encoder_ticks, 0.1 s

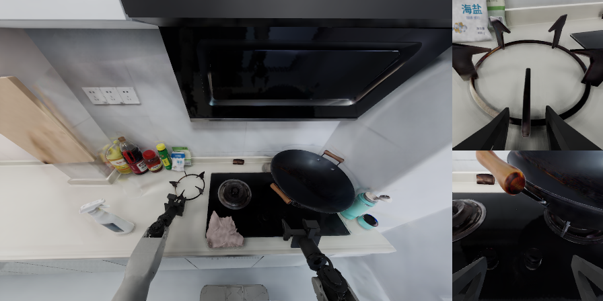R joints 44 -3 -3 133 -4 -20 0, 362 -244 139, 93 0 -37, 1 -100 0, 89. L joints -19 20 4 -98 16 9 14, 531 328 26, 92 -21 -34, -22 -97 0, 38. Torso joints -137. Base. Camera 155 62 756, 74 0 -67, 0 -100 0
2554,2009,2012,3558,2000,1821,2051,89,1835,2279,2090,933,2228,2154,2202,38,-137,0,0,2048

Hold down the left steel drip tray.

2554,2009,2012,3558,2000,1821,2051,89,1835,2279,2089,933,2228,2154,2202,40,-137,0,0,2048
